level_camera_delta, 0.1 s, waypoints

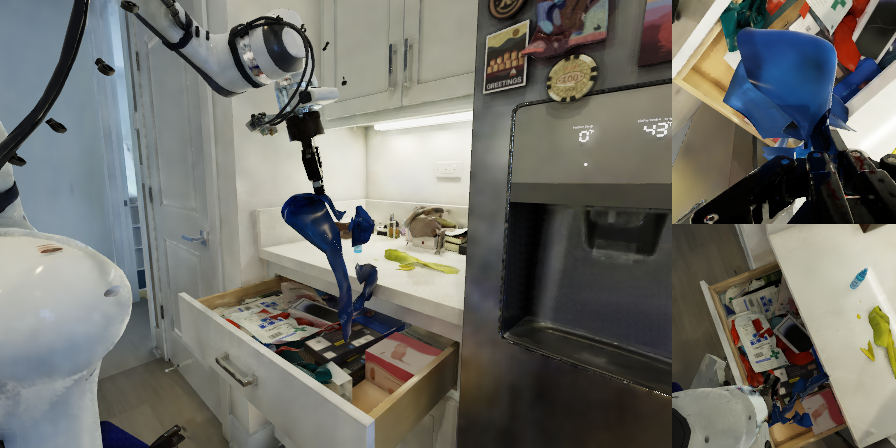R -36 41 710, 20 98 8, 3 -9 100, 9. Camera 293, 0 16 99, 100 0 0

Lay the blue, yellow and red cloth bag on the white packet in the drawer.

R474530474501500499491
